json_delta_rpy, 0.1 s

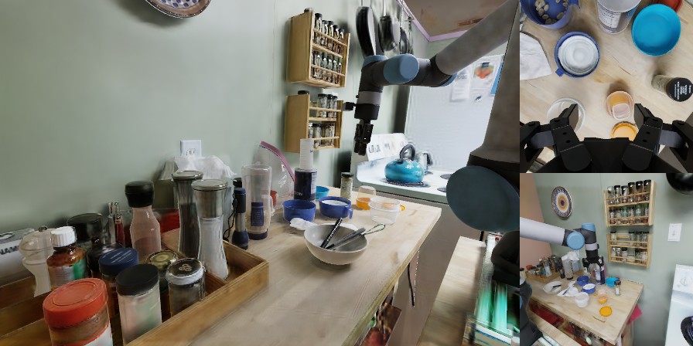R 447 -144 217, 7 4 -100, 56 -83 1, 66. Camera 98 730 304, 67 -71 -19, -72 -69 1

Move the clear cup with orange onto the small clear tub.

{"arm": {"position": {"x": -4.2, "y": -13.7, "z": -18.0}, "rotation": {"roll": -0.4, "pitch": 0.9, "yaw": 2.2}}}
